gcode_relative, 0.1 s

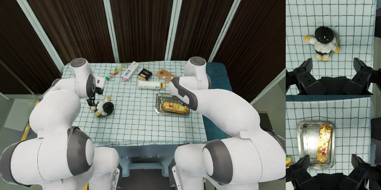R 366 -237 228, 0 0 -100, -99 11 0, 85. L 384 292 225, 2 0 -100, -99 10 -2, 85. Camera -154 18 1123, 52 -1 -85, -3 -100 -1

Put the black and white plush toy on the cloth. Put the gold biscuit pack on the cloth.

T1 G91 G1 X3.3 Y1.1 Z-8.9 A0.1 B0.0 C-0.6 S80.0
T2 G91 G1 X4.9 Y4.1 Z-9.4 A0.0 B0.2 C-0.6 S84.9
